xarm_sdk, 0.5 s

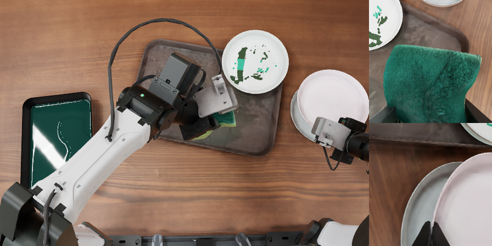R 274 -309 63, 52 43 -74, 85 -36 39, 3. L 281 -24 181, 15 -58 -80, -96 -28 2, 46. Camera 27 29 915, 31 1 -95, -2 -100 -2
right.set_servo_cartesian([273.6, -308.7, 63.0, 152.3, -33.2, 83.0])
right.set_gripper_position(30)
left.set_servo_cartesian([281.1, -23.9, 181.0, 178.6, -36.6, -73.2])
left.set_gripper_position(412)

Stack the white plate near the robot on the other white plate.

right.set_servo_cartesian([261.4, -299.3, 44.8, 155.8, -34.6, 81.1])
right.set_gripper_position(0)
left.set_servo_cartesian([281.0, -24.0, 181.0, 178.6, -36.6, -73.2])
left.set_gripper_position(258)
